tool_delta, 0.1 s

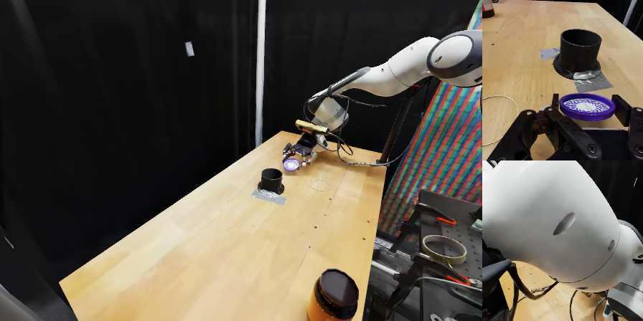R 209 435 715, -62 43 -66, -74 -4 67, 66. Camera 478, -1 50 87, 100 1 0

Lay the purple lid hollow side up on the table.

R479490513506500503460
